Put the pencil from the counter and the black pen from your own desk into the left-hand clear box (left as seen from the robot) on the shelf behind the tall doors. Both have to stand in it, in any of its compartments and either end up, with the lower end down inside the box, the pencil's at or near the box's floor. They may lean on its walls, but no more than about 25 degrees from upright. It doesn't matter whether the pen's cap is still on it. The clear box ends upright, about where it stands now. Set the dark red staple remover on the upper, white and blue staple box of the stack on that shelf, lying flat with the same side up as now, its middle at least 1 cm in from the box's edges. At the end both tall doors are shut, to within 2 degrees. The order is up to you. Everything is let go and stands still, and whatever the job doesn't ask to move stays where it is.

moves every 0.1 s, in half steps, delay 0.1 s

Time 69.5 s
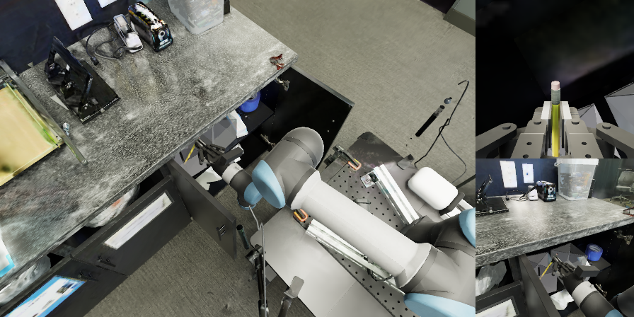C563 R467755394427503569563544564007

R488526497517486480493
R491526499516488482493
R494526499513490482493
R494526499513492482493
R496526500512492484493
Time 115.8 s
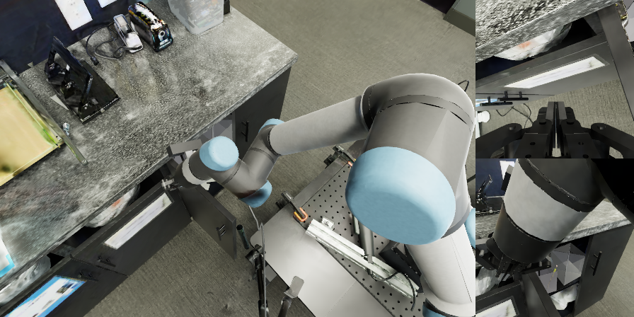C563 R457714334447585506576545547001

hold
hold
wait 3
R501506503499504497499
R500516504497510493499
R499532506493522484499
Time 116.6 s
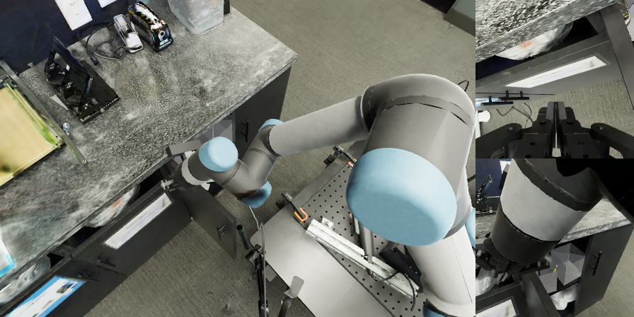C563 R456714334447585506577545546001

R500552507491536476499
R502570508490550466499
R506584509490562459499
R511590509494572452499
R516592508500578451499
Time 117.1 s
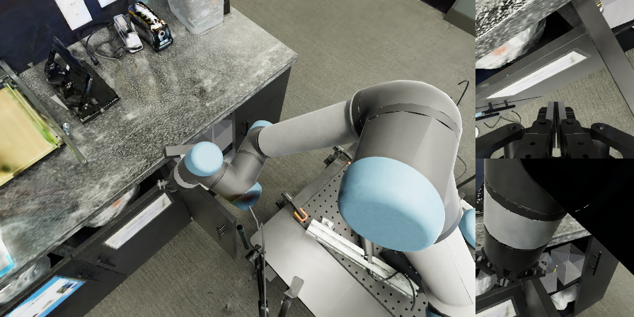C563 R456721335460591511589535528001

R520586505507582450499
R524578503514582450499
R527566502521580454499
R526552499528574458499
R526538499532566463499
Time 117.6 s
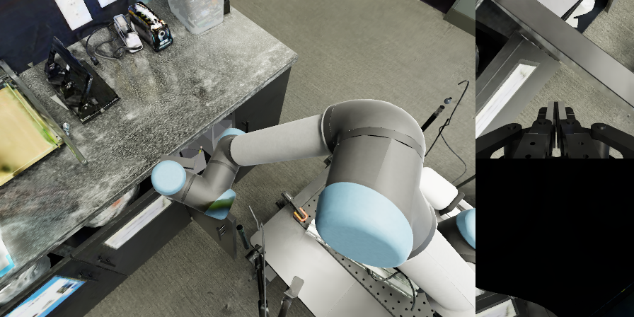C563 R459732336492597525599511488001

R522528499532556470499
R517518499529544475499
R513514498524530484499
R508510498516520489499
R507510497509510494499
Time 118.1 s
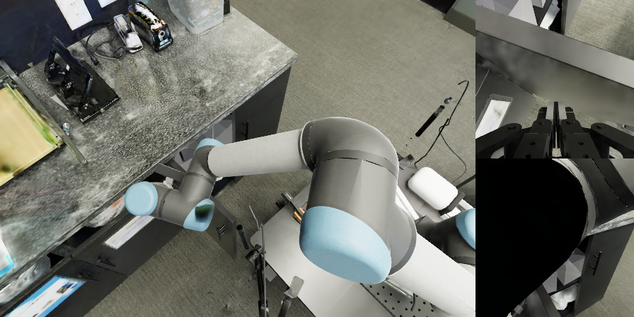C563 R461735336515591538593501462001

R505508499505506496499
R505508499
R503508499
R503508499
R503506499
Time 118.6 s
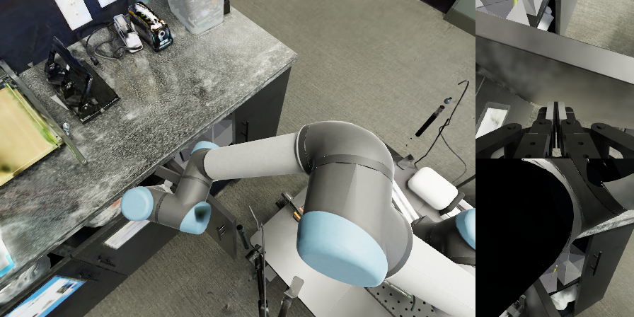C563 R462736336518590540591500459001

R500504500
hold
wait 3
R509498508497500501499
R518498516496502502499
R526498523495502504499
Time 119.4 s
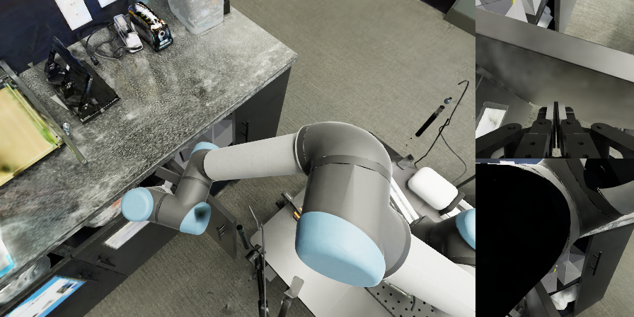C563 R462737336519590540591499459001

R532498531495504504499
R535496535493504503499
R536496536493504503499
R536494536493504503499
R536494536493504503499
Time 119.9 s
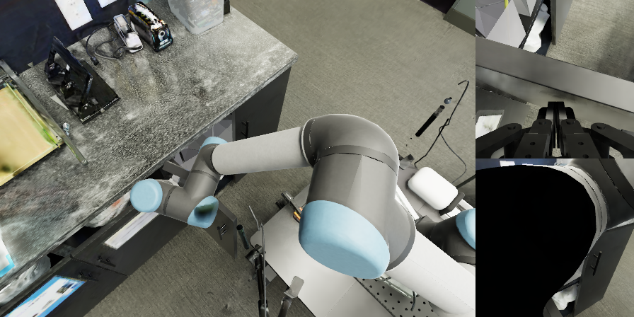C563 R466737339518591537591499458001

R537494539495502504499
R537494539496498502499
R536496541
R536496541496494502499
R536496541496494502499
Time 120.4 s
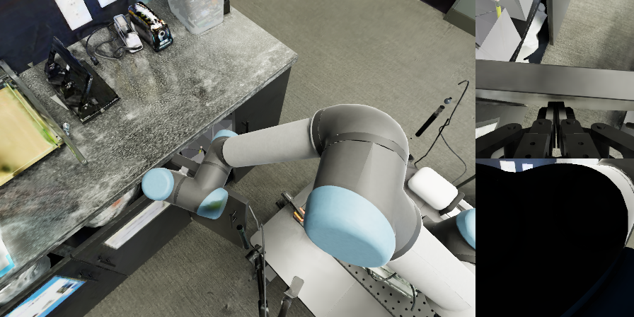C563 R472737344517592535591499458001

R536494541496492502499
R538494542499492502499
R536494541499492502499
R535494542500490500499
R532494543502486501499
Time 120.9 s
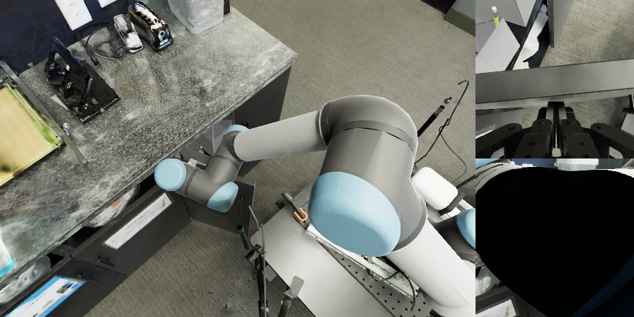C563 R477737350515593534592499462001

R531494545503484499499
R530494547504482500499
R530494547505480499499
R530494547505480499499
R529494548508478498499
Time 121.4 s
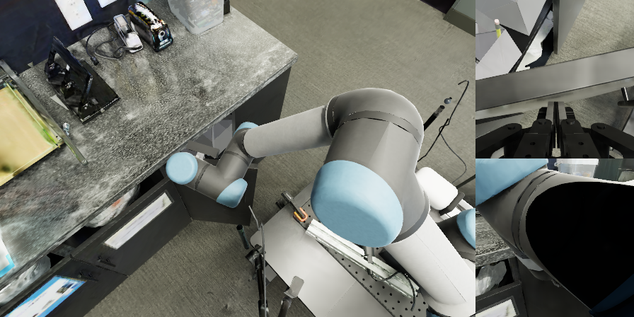C563 R481737356512593536595500470001

R528494550508476498499
R527494552510476499499
R525494551510474499499
R523492547510478499499
R521492546510476499499
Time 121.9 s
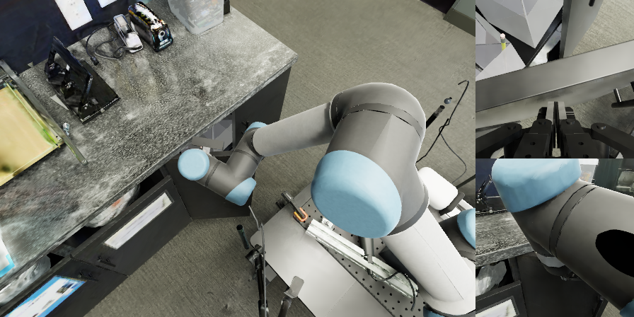C563 R484737362507591541599500483001

R520494547512474500499
R521494550512472500499
R520496552513472498499
R517498541510478499499
R517498541510478499499
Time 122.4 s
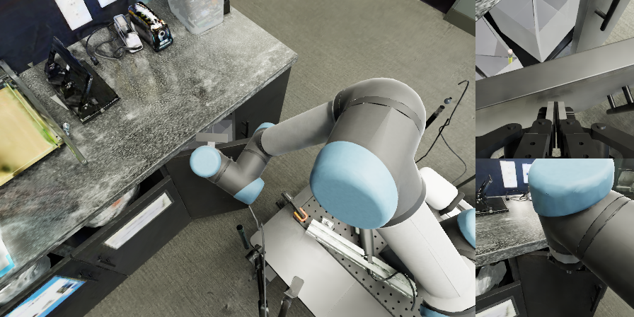C563 R486736369501589546600500497001

R516500543512476500499
R517500545512474500499
R516500547513474501499
R515500549513472501499
R512500549513470501499
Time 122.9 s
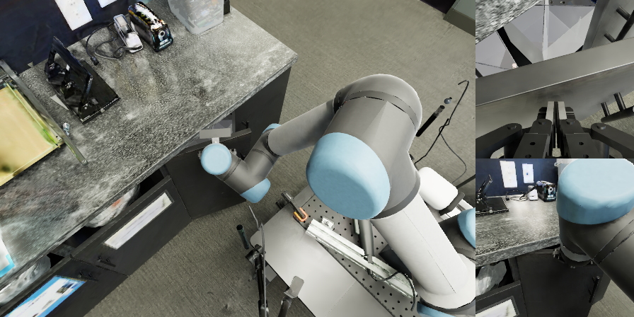C563 R488736375495586551599500510001

R512500549515468502499
R511500547512472503499
R510500546512470503499
R509500547514470504499
R508502549514468504499
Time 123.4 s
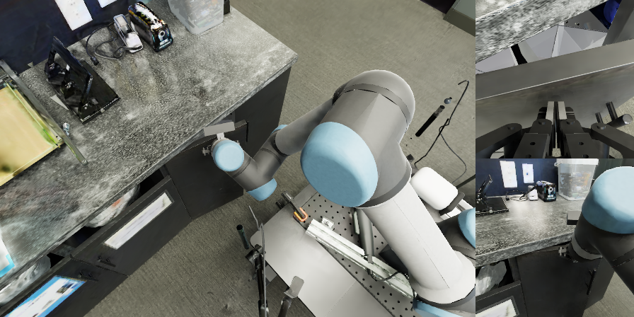C563 R489736382485582555596500526001

R508502545514472504499
R505502545514472504499
R505500545513470506499
R503500549513468506499
R503500542511472505499
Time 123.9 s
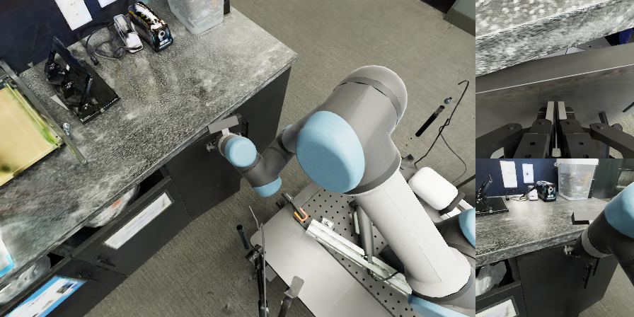C563 R489736388474577558591500541001

R502500543512472507499
R501500545512470507499
R500500547514468508499
R501500540512472507499
R500500531509480505499
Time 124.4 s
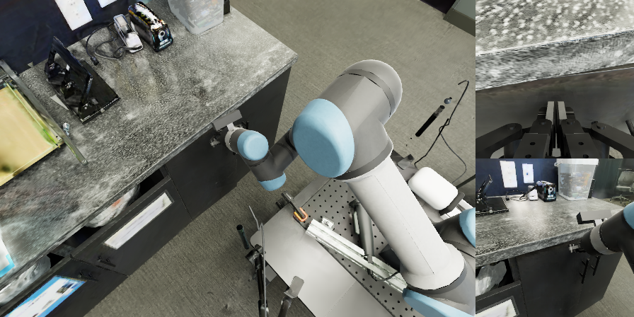C563 R488736395462572557583500556001

R502500520505488503499
R502500513503494502499
R502500508
R509490501
R512480496
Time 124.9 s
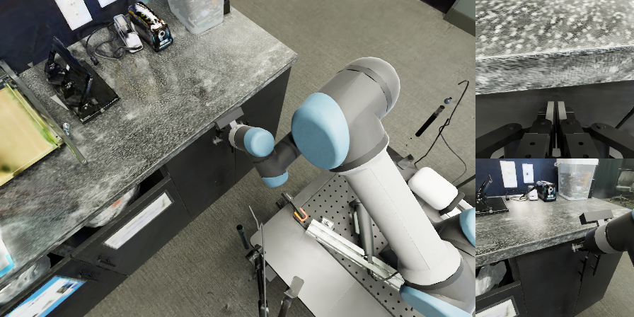C563 R488736397456570557579500561001

R518470490
R520462486
R518464485
R518462485
R519460484
